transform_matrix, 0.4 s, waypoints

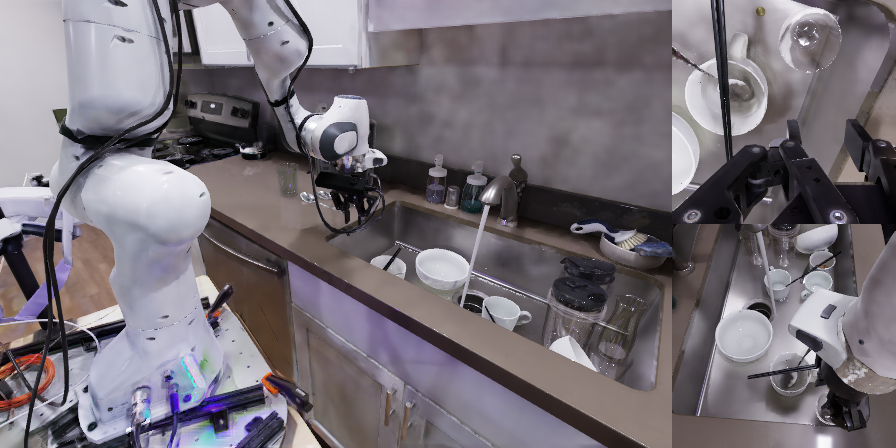R 523 148 41, 9 7 -99, -43 90 2, 38. Camera -17 -500 467, 52 72 -46, 80 -60 -2
matrix: -0.900 -0.428 0.086 0.523 -0.423 0.904 0.066 0.148 -0.106 0.023 -0.994 0.041; gripper: 0.038

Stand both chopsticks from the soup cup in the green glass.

matrix: -0.918 -0.392 -0.059 0.610 -0.392 0.920 -0.028 0.081 0.065 -0.003 -0.998 -0.055
